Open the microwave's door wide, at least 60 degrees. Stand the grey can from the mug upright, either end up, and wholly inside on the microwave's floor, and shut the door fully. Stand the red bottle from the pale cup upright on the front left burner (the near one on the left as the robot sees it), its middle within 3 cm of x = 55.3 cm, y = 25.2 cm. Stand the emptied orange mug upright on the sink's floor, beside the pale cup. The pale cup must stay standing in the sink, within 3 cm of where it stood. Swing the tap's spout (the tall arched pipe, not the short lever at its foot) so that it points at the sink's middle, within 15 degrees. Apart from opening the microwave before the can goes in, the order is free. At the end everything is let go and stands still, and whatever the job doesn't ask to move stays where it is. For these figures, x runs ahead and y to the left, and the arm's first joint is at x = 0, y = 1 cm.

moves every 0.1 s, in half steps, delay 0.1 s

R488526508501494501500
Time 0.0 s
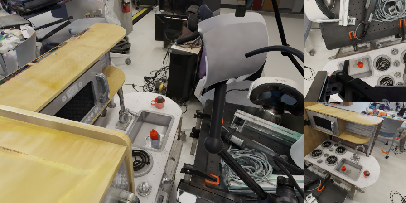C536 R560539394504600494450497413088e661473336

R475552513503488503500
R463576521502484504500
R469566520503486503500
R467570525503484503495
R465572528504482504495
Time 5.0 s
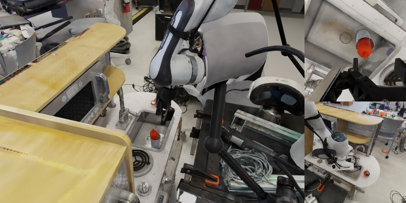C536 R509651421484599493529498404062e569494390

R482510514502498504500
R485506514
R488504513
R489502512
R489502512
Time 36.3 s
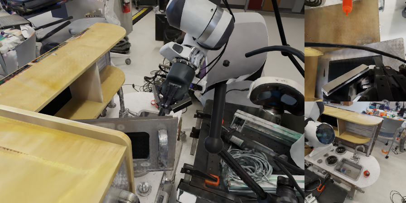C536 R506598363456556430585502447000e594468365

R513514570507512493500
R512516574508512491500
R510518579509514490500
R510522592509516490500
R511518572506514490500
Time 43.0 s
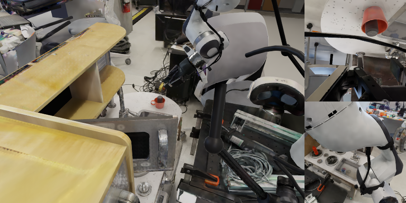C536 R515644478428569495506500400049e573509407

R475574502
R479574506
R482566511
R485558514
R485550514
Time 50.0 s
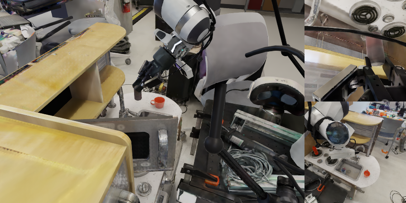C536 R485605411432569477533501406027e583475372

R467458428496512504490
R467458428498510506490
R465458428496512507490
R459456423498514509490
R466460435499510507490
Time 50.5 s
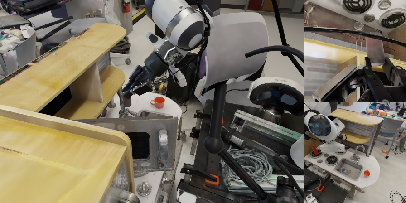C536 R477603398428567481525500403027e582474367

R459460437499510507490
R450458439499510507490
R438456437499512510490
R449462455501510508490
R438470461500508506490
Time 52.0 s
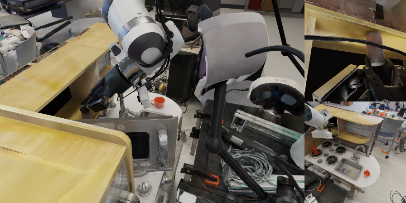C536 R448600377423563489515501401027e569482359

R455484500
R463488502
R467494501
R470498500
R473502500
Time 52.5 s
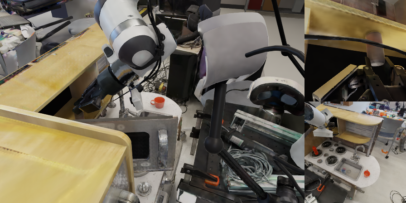C536 R444600377422562489514501401027e566484359

R479502500
R483502501
R486502501
R487502499
R489502501497504500523
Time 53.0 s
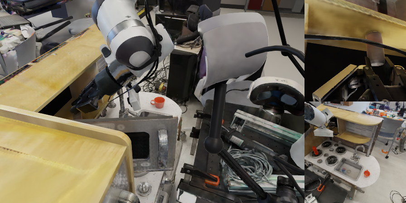C536 R442600377422562489514501401027e565485359

R489502501497504500523
R490502499499502499523
R490496502500502500515
R490486505501502501506
R495480506
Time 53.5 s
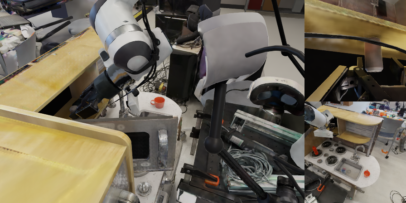C536 R441603376423563490513500401050e564487358

R499484504
R503488503
R506492500
R507494498
R505494497
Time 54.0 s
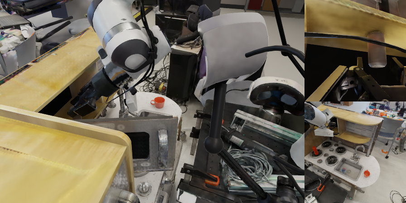C536 R440601377422562491512501401050e564487358

R505494497
R508496497
R508498497
R508500497
R505502497
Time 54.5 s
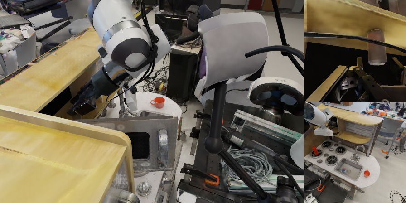C536 R440601377422562491512501401050e564486358

R503502497
hold
hold
hold
R529492504
R557486508
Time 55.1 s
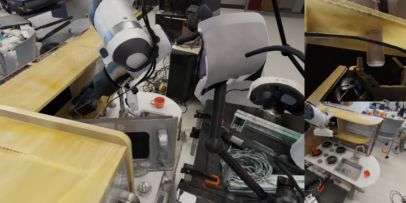C536 R442601377423563491512500401050e566485358

R581478511
R574474510
R578466502500494503500
R582462495500490503500
R590458489501486501500
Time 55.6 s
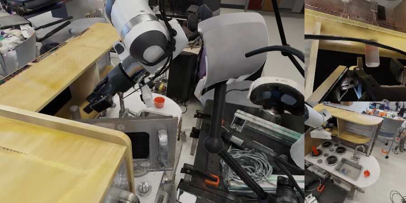C536 R455598379424564491511500401050e574478358

R573464493501486501500
R566446468502474494491
R559430443502460489491
R556416419505452483486
R557406406504450480493
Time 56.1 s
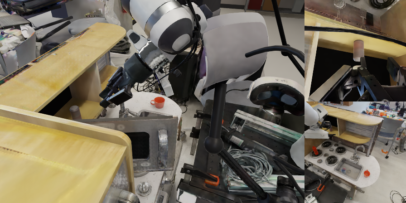C536 R467589373430569481528501404038e587470357

R559404403507450480488
R564408404509450478494
R563420401509448478488
R561430401510448477493
R547450402511452478488
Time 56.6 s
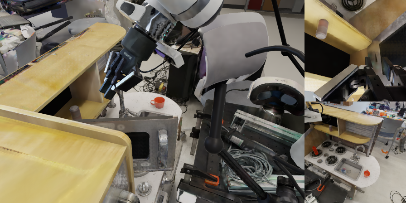C536 R475572354448578465558501418019e603464354

R534466404514454481494
R521484425512464484500
R508494427513464485494
R497498434512466487493
R490498435512468487495
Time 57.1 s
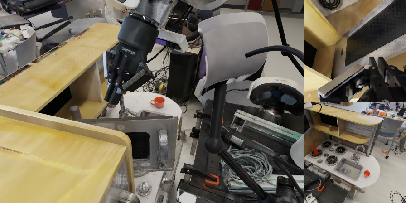C536 R481567338465584460576501435006e610463352

R486500456509476490500
R482504463508480491494
R483506468508482491494
R481508470508482491500
R480506471508484491500
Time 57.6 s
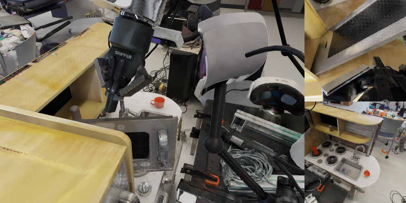C536 R482565330472587460584502446000e608463351

R480506474505486491500
R482506478505488491500
R482508481505488491500
R482508481507488493500
R482508481507490493500
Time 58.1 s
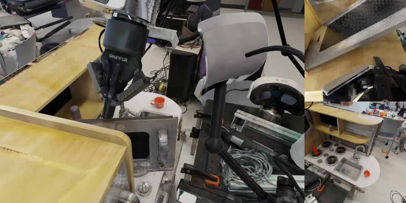C536 R481565326476588460588502452000e607463351

R482508487505492494500
R484508494504494493500
R484508500504496493500
R483508501502498494500
R485508502502498494500
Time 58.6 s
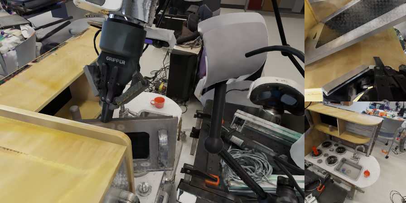C536 R481565324478589460589502454000e605464351

R485508502502498494500
R485506502502498494500
R487506502
R493502502
hold
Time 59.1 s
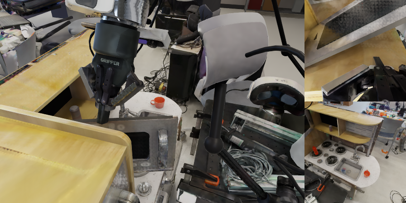C536 R479566324481590461589500455000e603464351

hold
R504496498
R506498500
R506498500
R504498501
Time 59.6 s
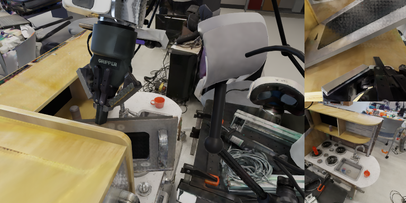C536 R479566324481590461589499455000e601464351

R504498501
R504498501
R504498501
R504498501
R504522501
R506546500
R504568501
R499584504500502503500
R495570530495516509500
R493552556489532512500
R493530580487542515500
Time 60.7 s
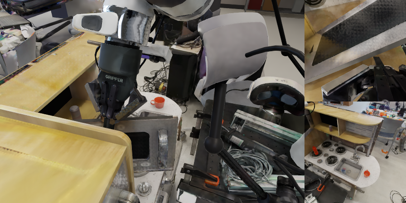C536 R480576326479590461586498450000e600465351

R496516595487546515500
R496508604488548516500
R494504607490550518500
R499502577494536513500
R492504576494536513500
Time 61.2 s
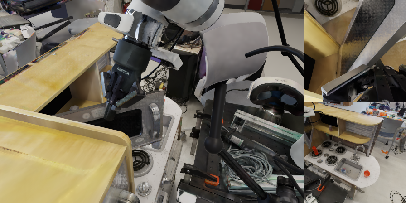C536 R478578343461584462568498427000e601465353

R484506579495540514500
R486508567497532513500
R478512576499534513500
R468514584498538514500
R470516573501532511500
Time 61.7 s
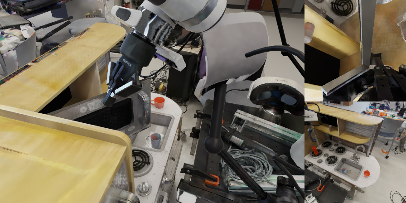C536 R474577354447578467550498414000e601465354

R458520578501534511500
R443520583499538513500
R445520571501532511500
R440524570502532510500
R440526567503530508500
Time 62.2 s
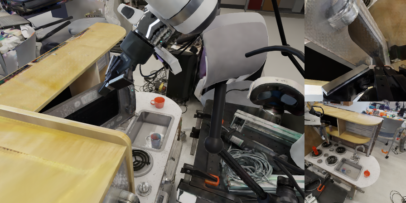C536 R468577364436573476533497406000e596466355

R441526563505528507500
R456526549506520505500
R459524544507518504500
R464524540506516502500
R466522539507516501500
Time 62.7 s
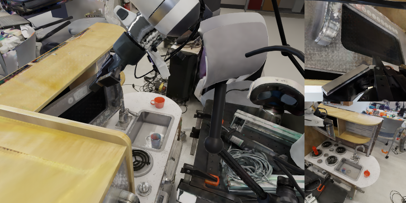C536 R461578370431570483522497402000e590468356

R470522537507514501500
R472522534507512501500
R474522533507512501500
R475522531508510499500
R475522531508510499500
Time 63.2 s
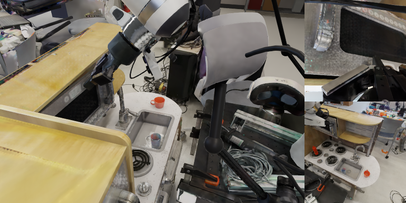C536 R457578372429569486517497401000e587470356

R480522528508510499500
R486522525507508498500
R491522522508506497500
R496522520508506497500
R497522519508506497500
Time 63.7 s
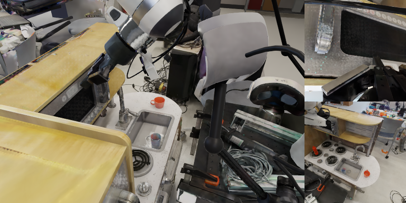C536 R455578373428568487515497401000e585471356

R497522519508506497500
R495518514507504498500
R494514510
R493506507
R492500506
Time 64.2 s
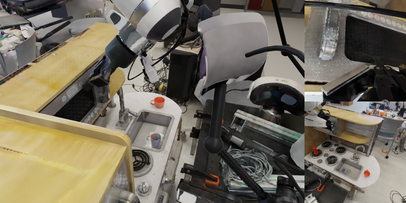C536 R456581375429570491513500401000e583472356

R493496505
R492496503
R492496503
R492496503
R493496505
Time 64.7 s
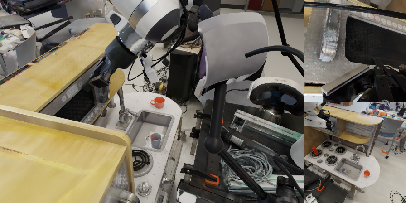C536 R456581375429570491513501401000e583472356

R492496503
R492496503
R492496503
R522498509500502497500
R552500514500504494500
R582502516501506490500
R583502506498504490500
R596506510498502487500
R603510519498502485500
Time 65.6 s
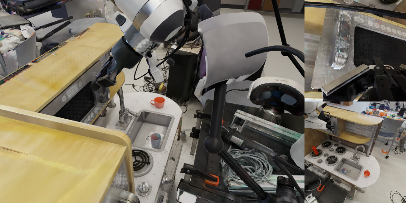C536 R461584380432573495509502400000e584471356

R612516530496502483500
R596512521496502486500
R592518526496502486500
R587524532495500485500
R589534541495500482500
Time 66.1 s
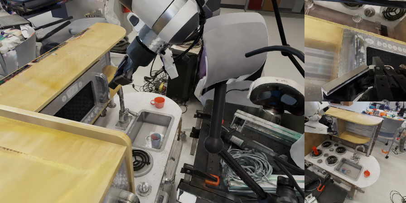C536 R473588389438578499506503400000e588469358

R577528528494500486500
R575530527492500485500
R577534528491500484500
R580540533490500481500
R572536521491500484500
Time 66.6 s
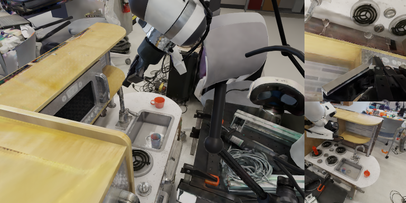C536 R482594400445584502504505400000e589469360

R572540524491500484500
R574546525492500482500
R578552532490500481500
R568544520489500482500
R568546523489502482500
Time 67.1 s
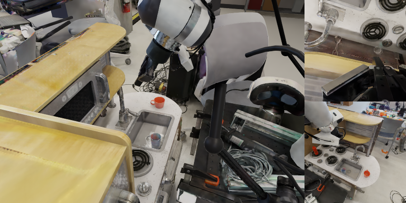C536 R490601411452588503503505400000e587470363

R571548525490502481500
R576552532489502479500
R566544519489502482500
R564546522489502482514
R560548526489502482506
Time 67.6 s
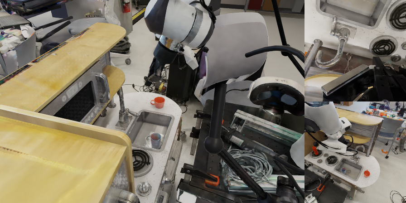C536 R498608422460592504501505400003e584472367

R560554535488504481500
R548546524488504484494
R543548530488504484509
R539552534489504482509
R541558544488504481508
